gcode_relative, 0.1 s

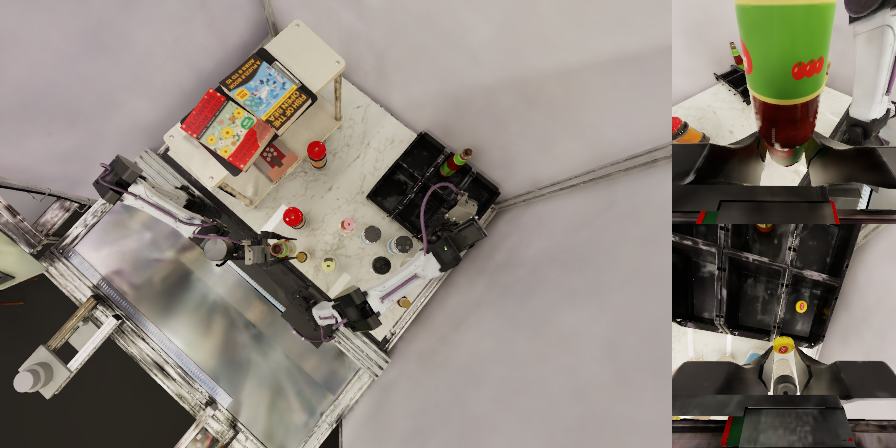R 475 -432 168, 57 5 -82, 21 -97 8, 32. L 134 -121 230, 66 -75 -4, -75 -66 -5, 48. Camera 200 -243 1024, 9 9 -99, 64 -77 -1

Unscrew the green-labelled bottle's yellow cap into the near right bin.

T1 G91 G1 X8.2 Y-9.2 Z-16.8 A0.5 B1.7 C-2.2 S17.4
T2 G91 G1 X0.2 Y-0.2 Z0.5 A0.0 B0.0 C0.0 S32.3
